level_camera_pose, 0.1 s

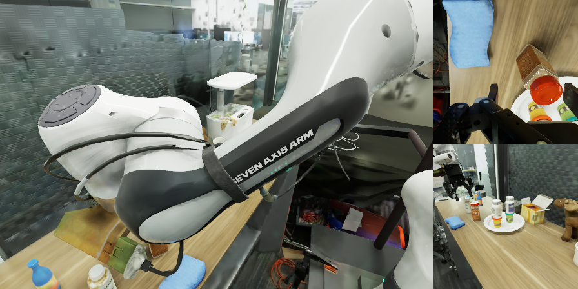R -137 397 323, 5 95 31, -91 -8 40, 70. Camera 530, 0 49 87, 100 0 0
R466599331505595531409492540070

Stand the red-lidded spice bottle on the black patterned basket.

R461600334511593535406497535070
